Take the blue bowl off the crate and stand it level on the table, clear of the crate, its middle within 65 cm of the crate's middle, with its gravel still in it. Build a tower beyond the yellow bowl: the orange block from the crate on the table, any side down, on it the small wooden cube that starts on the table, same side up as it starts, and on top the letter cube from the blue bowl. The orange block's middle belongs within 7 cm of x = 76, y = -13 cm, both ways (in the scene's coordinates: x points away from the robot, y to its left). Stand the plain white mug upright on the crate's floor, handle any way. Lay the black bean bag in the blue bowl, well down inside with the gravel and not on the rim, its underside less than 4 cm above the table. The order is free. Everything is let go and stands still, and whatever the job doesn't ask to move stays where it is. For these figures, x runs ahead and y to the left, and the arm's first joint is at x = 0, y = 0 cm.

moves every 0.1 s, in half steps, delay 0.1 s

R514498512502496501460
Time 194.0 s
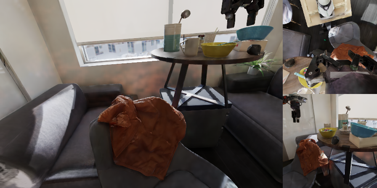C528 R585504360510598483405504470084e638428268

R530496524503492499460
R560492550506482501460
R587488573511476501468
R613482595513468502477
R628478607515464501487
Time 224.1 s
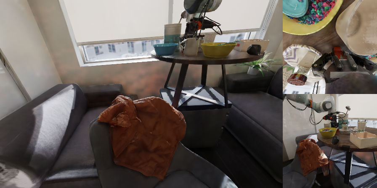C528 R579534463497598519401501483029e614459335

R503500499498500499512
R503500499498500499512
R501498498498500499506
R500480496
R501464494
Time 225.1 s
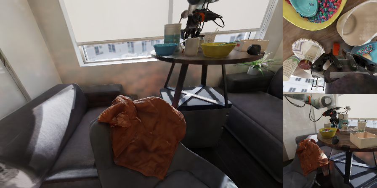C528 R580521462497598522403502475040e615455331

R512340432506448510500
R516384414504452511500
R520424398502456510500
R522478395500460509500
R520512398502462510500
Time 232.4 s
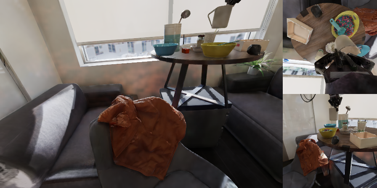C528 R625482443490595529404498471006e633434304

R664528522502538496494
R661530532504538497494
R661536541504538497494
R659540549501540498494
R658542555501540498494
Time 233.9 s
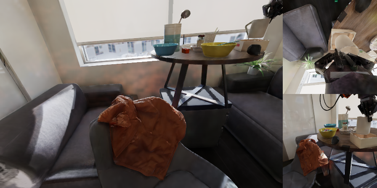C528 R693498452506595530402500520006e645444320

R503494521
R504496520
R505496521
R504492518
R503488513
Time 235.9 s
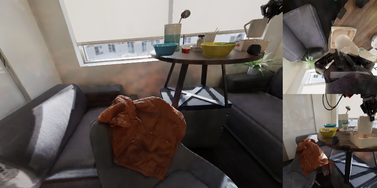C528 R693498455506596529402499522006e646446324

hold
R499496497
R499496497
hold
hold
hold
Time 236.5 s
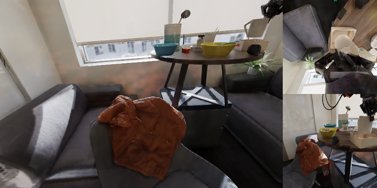C528 R693498455506596529402499522006e646446324

hold
hold
hold
hold
hold
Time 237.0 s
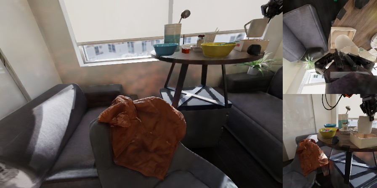C528 R693498455506595529402499522006e646446323

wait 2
R502520501
R503540499
R503560499
R502572496
R503570495
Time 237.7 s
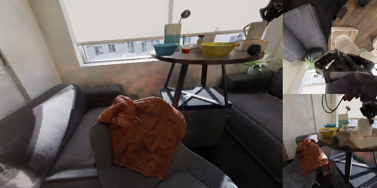C528 R693503455506595530403499522006e646446323

R501564494
R500552496
R499542497
R499530497
R500520500
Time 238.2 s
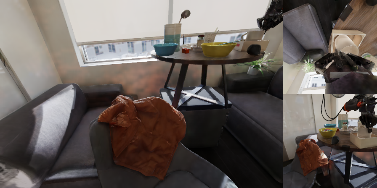C528 R694515454506595529403500523006e645446323

R500510500
R499504502
hold
hold
R500502500502498501524
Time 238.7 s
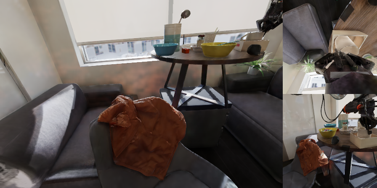C528 R694516454507595529403500523006e645446323

R500500500502498501524
R498500499502500501523
R497502496499500502514
R496488491499500502505
R496472487
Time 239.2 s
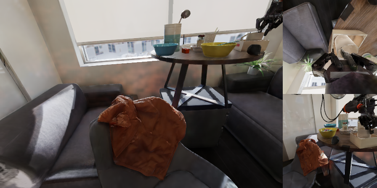C528 R694515455507595530402500522030e645445323

R490444479499498497500
R485422472498498495500
R446408477498494486500
R413404485500492478500
R371426502503494472500
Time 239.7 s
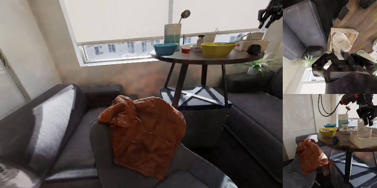C528 R690502454509594534402503519030e643442318

R345450514505494469500
R337478525505494467500
R337494534508494466500
R344506543508496466500
R349508547510496467500
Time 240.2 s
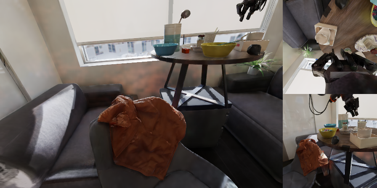C528 R657492458523589539403521511030e633438312

R350508552511496465500
R352508562514496464500
R352508571514496464500
R350506581514496464500
R356514591514498464500
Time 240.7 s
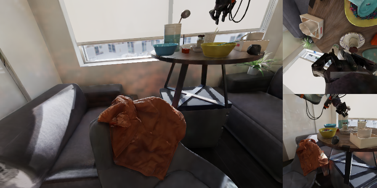C528 R624493464536580547408538505030e623441315

R361522598514500462500
R385544608514500462500
R408560617514500464500
R456578619514502467500
R494586618514502467500
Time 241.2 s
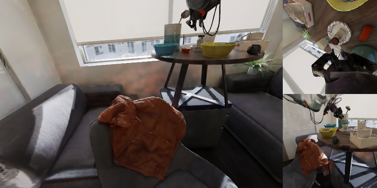C528 R597500476546570555416554501030e610454327

R527582603513504473500
R542570590513504479500
R540550576513502488500
R536534563511502492500
R522516545510502494500
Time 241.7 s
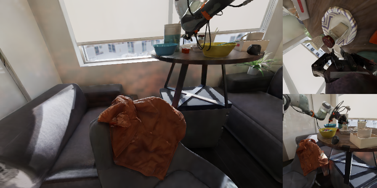C528 R601516489552564557422563502030e606470339

R511504532508502493500
R504498524508502493500
R501498521508502493500
R502500519505502494500
R504502520505502494500
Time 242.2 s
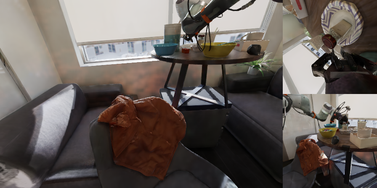C528 R602517492552563558422563503030e607473341

R503500517505504494500
R504496513504504496500
R503492508504504497500
R501490503
R503490499
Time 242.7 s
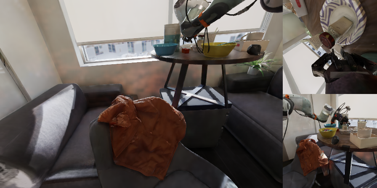C528 R602519495555560558424565504030e606477343

R504494497
R504498497
R502502496
R500504496
R498504495
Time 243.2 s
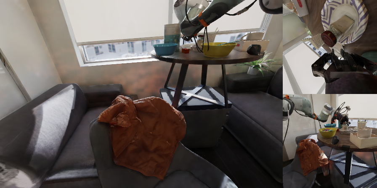C528 R603517495555559558424565506030e606477343

R498504495
R498504495
R498504495
R498504495
R497502496
R497500496
R497500496
R497500496
R506510505500500500470
R514518516502500501470
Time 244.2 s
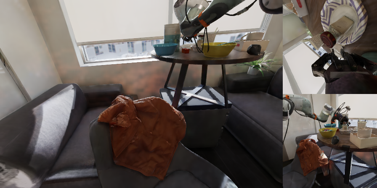C528 R603518495555560558424565505028e606478343

R525528526502500501472
R530536538502498501482
R529538544502498501492
R525536548
R515530546
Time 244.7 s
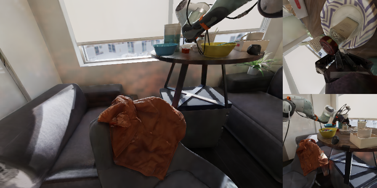C528 R608523496557560557425566506000e607480345

R506526541501494503500
R499522533501494503500
R496518525501494503500
R495516520501494503500
R494516517501494503500
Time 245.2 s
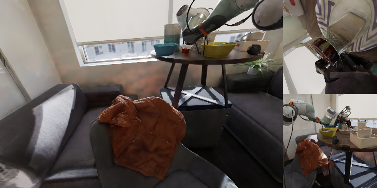C528 R610527500557559557425565507000e609487348

R494512517501494503500
R496510516
R496510516
R496510516
R496510516
R496510516
R497510514
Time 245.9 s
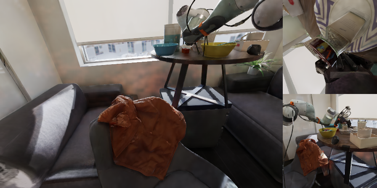C528 R610527500556559558424565507000e609487348

R496510512
R496508507
R496504504
R497496501
R499496497
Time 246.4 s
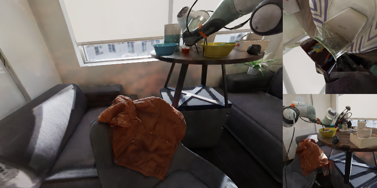C528 R610529502554560559424564505000e610490349

R502496496
R502496496
R502496496
R502496496
R502496496
R502496496
R502496496
R494496495496500503500
R483498494495498506500
R475498492494496508500
R471498490493494510500
R472498488491490504500
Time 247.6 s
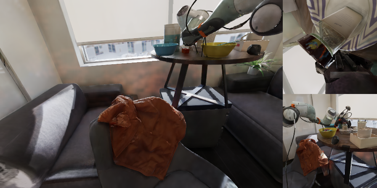C528 R607529502552562559422563503000e610490349

R473500487491486500500
R474502485492482498500
R473504482490480497500
R473504478493484496500
R473502473493486496500
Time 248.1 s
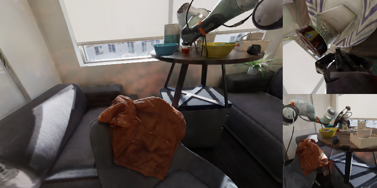C528 R601529502545565561422562493000e609487348

R474502471496490496500
R475502470497492496500
R477502470497494496500
R480502470
R484502474
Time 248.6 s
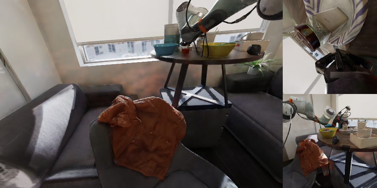C528 R596529499542566563423562487000e608481345

R488502476501498498500
R496500482
R501500485
R506500487
R506500487
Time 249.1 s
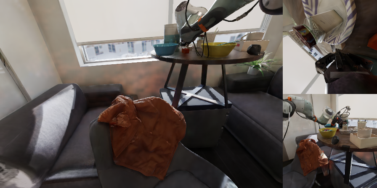C528 R593529497541566563423562484000e607479344

R505500489
R505502489
R504502491
R503502495
hold
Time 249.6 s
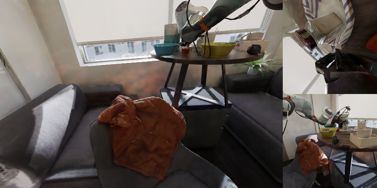C528 R593529496541565563423563486000e607476343

hold
hold
R503500504
R503500504
hold
hold
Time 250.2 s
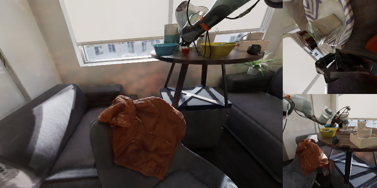C528 R594529495542565563423563486000e607475342

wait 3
R499494502
R499486502
R502484501
R503482499
R508482497
R513486496
R515490492
R514496489
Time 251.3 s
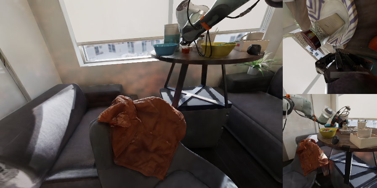C528 R595527496542564564424563487000e607475342

R510500489
R506504492
R504506491
R504508493
R504508493
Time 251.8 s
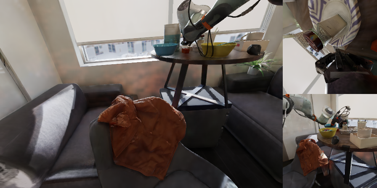C528 R596527496542564564424563486000e608474342

R502508492
R498508490
R493508487
R487508487
R481508484
R478508482
R478508482
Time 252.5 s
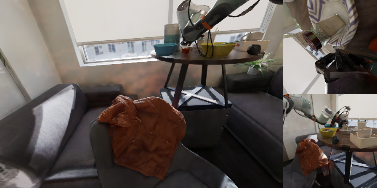C528 R595527495542564564424563486000e607473341

R483506485
R488500487
R496496489
R502494492
R504492493
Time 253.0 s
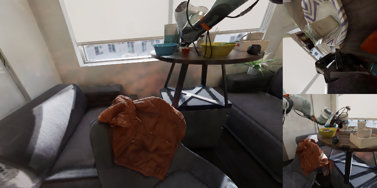C528 R592529494541565564424563486000e606473341

R504492493
R504492493
R504492493
R501494494
R500498496
R497500496
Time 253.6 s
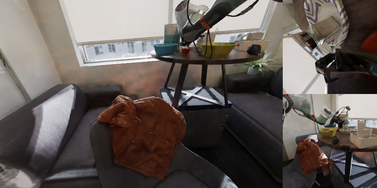C528 R592528493542565564424563486000e606472340

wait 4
R499494502
R500484500
R501476503496496498500
R501472503495492497500
R504476504487482491500
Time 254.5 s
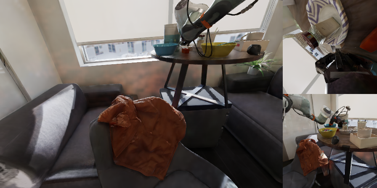C528 R592526492542565563424563486000e606472340

R508484506479472485500
R513492509471462481500
R515498510468458479500
R515502510469460482500
R511504510471464486500
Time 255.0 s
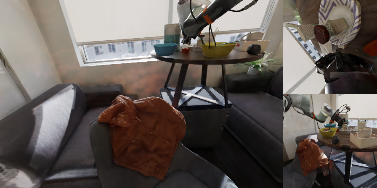C528 R594524492539569561436568464000e609470340

R505508512480474490500
R501510512487482495500
R498514513492490498500
R496516512495494502500
R497518514496494503500
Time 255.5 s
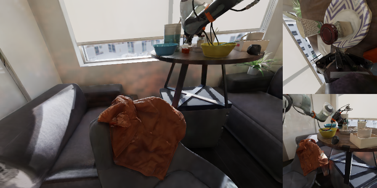C528 R595525491537572558446568450000e612470341

R499520515498496504500
R499520515
R499518515
R498516517
R498512517
